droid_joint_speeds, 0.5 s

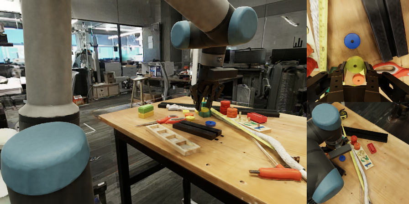R joints -191 -84 112 -119 -78 100, 526 83 67, 7 20 -98, -94 35 1, 33. Camera -40 -308 244, 62 75 -23, 77 -64 -3

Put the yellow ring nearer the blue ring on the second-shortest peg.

[-0.28, 0.26, -0.33, 0.13, 0.00, -0.28, 0.75]
